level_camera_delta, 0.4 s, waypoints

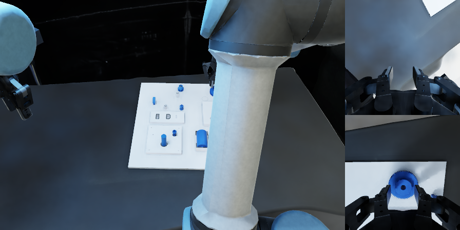R 172 669 782, 0 100 1, 100 0 -3, 42. L -317 412 406, -2 100 0, 82 2 -57, 36. Camera 723, 0 73 68, 100 0 0

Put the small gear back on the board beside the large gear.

R360497515500500500500 L500500500500500500499
